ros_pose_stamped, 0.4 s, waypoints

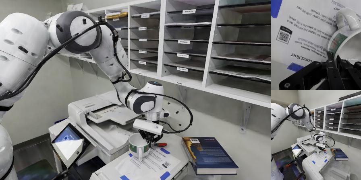R 599 -47 71, -2 5 -100, -29 96 6, 8. Camera 14 -469 632, 71 63 -33, 66 -75 -1
pose: {position: {x: 0.5992, y: -0.0472, z: 0.0714}, orientation: {x: 0.146, y: -0.989, z: -0.028, w: 0.004}}
gripper: {position: 0.0075}

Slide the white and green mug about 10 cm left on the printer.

pose: {position: {x: 0.5961, y: -0.0365, z: 0.0795}, orientation: {x: 0.135, y: -0.991, z: -0.022, w: 0.005}}
gripper: {position: 0.0004}
